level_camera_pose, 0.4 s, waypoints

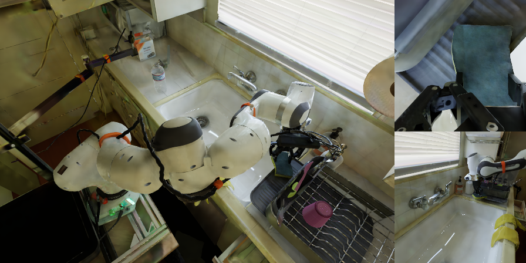R 363 767 432, 1 94 -35, -99 6 13, 55. Camera 1006, 0 79 61, 100 0 0
R591692358501594465401506513055

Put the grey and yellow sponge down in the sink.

R582678369501594465401506514014
